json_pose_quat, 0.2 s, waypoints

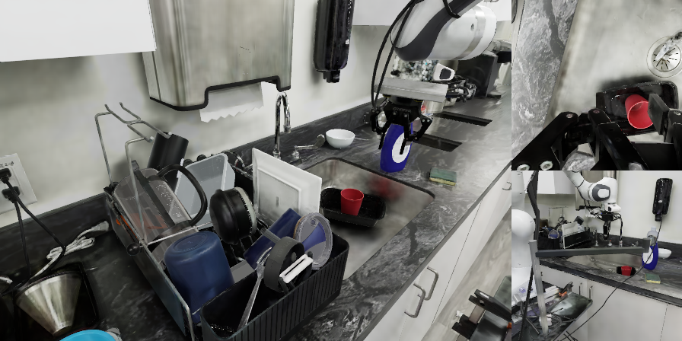R 481 -197 338, 3 5 -100, 95 31 5, 46. Camera 173 512 640, 68 -57 -46, -65 -76 -2
{"arm": {"position": [0.481, -0.197, 0.338], "rotation": [0.001, -0.588, -0.808, -0.030], "gripper": 0.046}}

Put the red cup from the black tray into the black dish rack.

{"arm": {"position": [0.510, -0.222, 0.316], "rotation": [-0.014, -0.631, -0.774, -0.038]}}
